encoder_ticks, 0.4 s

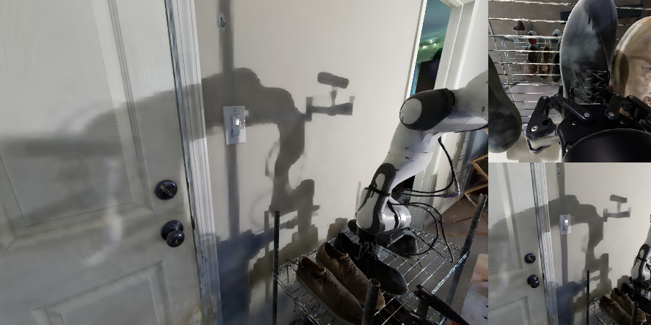R joints -37 62 2 -114 -14 175 -16, 427 -275 -191, 0 1 -100, 9 100 1, 87. Camera 141 554 476, 80 -55 -27, -57 -82 -4
1624,2753,2076,752,1889,4042,1864,87

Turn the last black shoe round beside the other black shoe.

1609,2599,2088,627,1896,4014,1869,88
